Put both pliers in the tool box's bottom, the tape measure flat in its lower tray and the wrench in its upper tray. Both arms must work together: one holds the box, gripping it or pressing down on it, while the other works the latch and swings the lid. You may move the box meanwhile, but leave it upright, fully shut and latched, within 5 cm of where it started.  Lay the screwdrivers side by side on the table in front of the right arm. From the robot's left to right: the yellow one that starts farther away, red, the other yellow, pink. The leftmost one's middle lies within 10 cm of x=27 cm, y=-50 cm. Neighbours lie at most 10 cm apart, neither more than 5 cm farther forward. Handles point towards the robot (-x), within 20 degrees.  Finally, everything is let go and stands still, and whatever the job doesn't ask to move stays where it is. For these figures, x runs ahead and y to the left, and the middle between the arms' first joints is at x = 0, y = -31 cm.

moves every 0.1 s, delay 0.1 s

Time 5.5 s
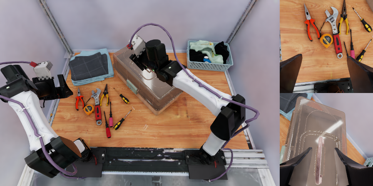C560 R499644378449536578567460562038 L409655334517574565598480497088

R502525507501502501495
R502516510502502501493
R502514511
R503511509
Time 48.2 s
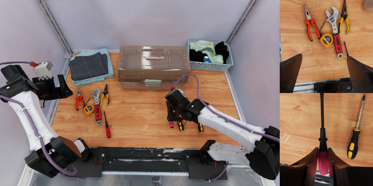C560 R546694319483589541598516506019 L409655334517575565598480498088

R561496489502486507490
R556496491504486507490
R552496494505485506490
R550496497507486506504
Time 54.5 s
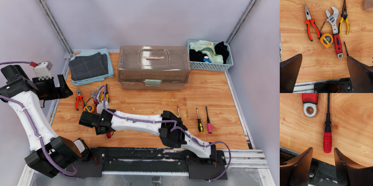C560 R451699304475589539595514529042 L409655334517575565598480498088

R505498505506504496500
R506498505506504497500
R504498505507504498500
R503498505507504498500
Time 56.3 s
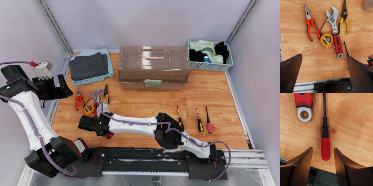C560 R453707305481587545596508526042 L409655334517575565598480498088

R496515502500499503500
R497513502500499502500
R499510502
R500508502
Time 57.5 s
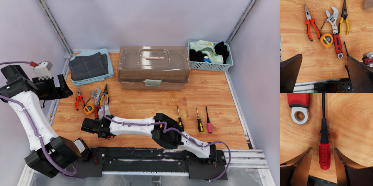C560 R452711306478587545596510527042 L409655334517575565598480498088

R501502500
R501502499
R501502498
R501502498
R501502498
R501502499
R501502499499500499470
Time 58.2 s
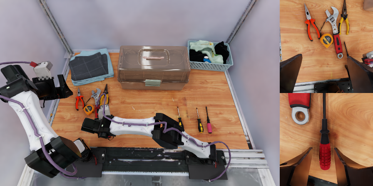C560 R452711306478586545596510527042 L409655334517575565598480498088

R501502499499500499470
R501502498499500499478
R500501498499500500493
R500501499499500500493
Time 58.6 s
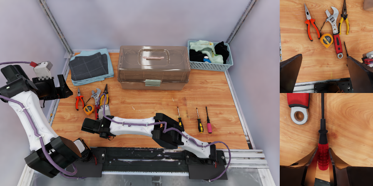C560 R453711306478586545596510527020 L409655334517575565598480498088

R500501499499500500493
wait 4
R512497496498500494490
R525493494497500488490
R514472497498500494490
R499451503501501501490
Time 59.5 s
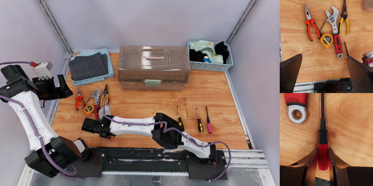C560 R456711304484589543596505527020 L409655334517575565598480498088

R493437510504502511490
R494431515507503518490
R533450513505504512490
R561457513504504509490
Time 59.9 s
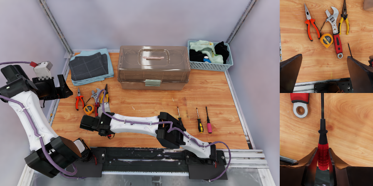C560 R458703305481588542596508527020 L409655334517575565598480498088

R579462513503505508490
R581465512503504509490
R579470512503503509490
R579476511504502507490
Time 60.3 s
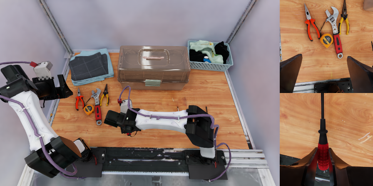C560 R490699306485590541598507521020 L409655334517575565598480498088

R586482509503501503490
R593486506502501499490
R594489504501499498490
R592490503500497498490
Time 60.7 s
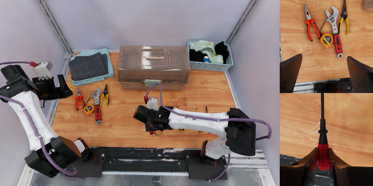C560 R520697308487591540599507516020 L409655334517575565598480498088

R588492502500495499490
R585493502500493500490
R576489515507497504490
R568484527513500507490
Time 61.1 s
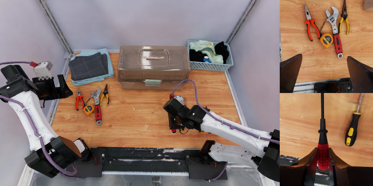C560 R548695310486591540599510511020 L409655334517575565598480498088

R557491532516504506490
R547500532516506503490
R528520520511502500490
R513533511506498498490
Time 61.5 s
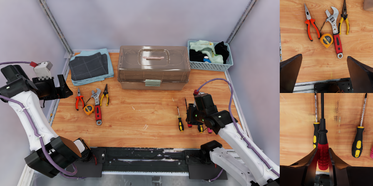C560 R567697317489586550599515497020 L409655334517575565598480498088

R503530508506496498490
R501521511507498499490
R501511514508499499490
R501507513507500499490
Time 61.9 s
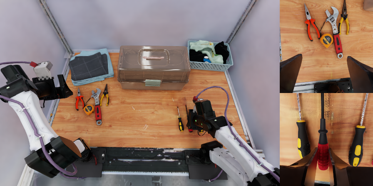C560 R568709314489588546599513499020 L409655334517575565598480498088

R501503510505500499490
R502500507504500498490
R502496508505500498490
R501494509505500499490
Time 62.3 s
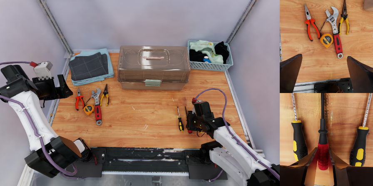C560 R568711313489589545599513499020 L409655334517575565598480498088

R502494509506500499490
R502494510506500499490
R501494509506500499527
R501494509505500499527
R501494509505500499524
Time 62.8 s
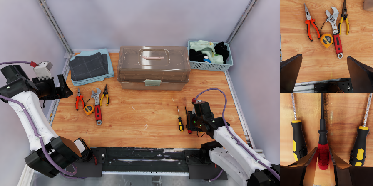C560 R568711314489588546599513499044 L409655334517575565598480498088

R503497506503500498500
R503497505503500498500
R503497505503500498500
R502497504
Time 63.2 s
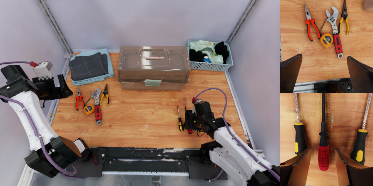C560 R568711315489587548599512500046 L409655334517575565598480498088

R502498502
R501499501
hold
hold
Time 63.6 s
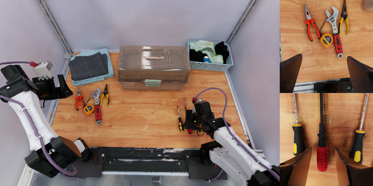C560 R568711315490587548599511500046 L409655334517575565598480498088

hold
R502496492496501499500 L503498508502490495500
R504493484492501498500 L506496516504481490500
R502472496496501498500 L525499522506475483500
R499452511502501500500 L543503525508473479500
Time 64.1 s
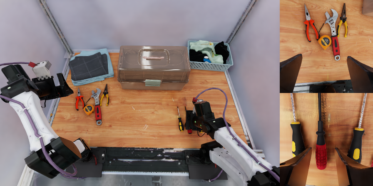C560 R569709313492589546600510499046 L411655336515573567596473508088

R491440529507500500493 L560505527510474476500
R486441537507498499493 L567504529512473473500
R484448538504497497488 L568502533514472471495
R482454539503496497493 L569501535515471469495
